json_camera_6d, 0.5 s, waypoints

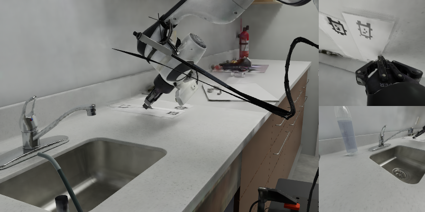R -46 -3 1263, -49 59 64, -45 46 -77, 8. Camera 336, -1 -97 -24
{"arm": {"position": [-0.046, -0.003, 1.263], "rotation": [0.742, 0.669, -0.038, -0.452, 0.458, -0.765], "gripper": 0.008}}

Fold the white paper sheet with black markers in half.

{"arm": {"position": [-0.045, -0.003, 1.264], "rotation": [0.744, 0.667, -0.040, -0.452, 0.458, -0.765], "gripper": 0.000}}
